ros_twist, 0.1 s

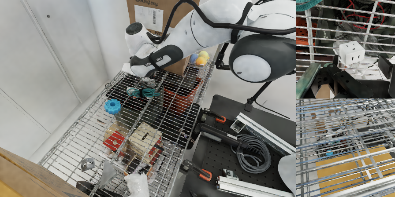R 752 -216 45, 6 -25 -97, 99 15 2, 74. Camera 395 362 679, 31 -54 -78, -87 -49 0

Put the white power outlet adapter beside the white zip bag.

twist: {linear: {x: -0.005, y: 0.039, z: 0.152}, angular: {x: -0.03, y: 0.01, z: 0.00}}
gripper: {position: 0.089}
